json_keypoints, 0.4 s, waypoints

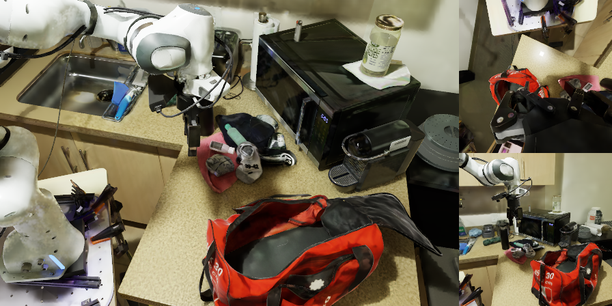R 408 32 362, -15 -15 -98, 9 98 -17, 89. Camera 319 -641 1059, 19 65 -73, 96 -28 0
{"arm": {"points": [426.8, 50.0, 479.4, 403.6, -21.8, 371.3, 412.9, 85.3, 353.1]}}

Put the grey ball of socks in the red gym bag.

{"arm": {"points": [485.4, 137.7, 358.7, 454.4, 80.3, 244.2, 494.9, 181.1, 234.7]}}
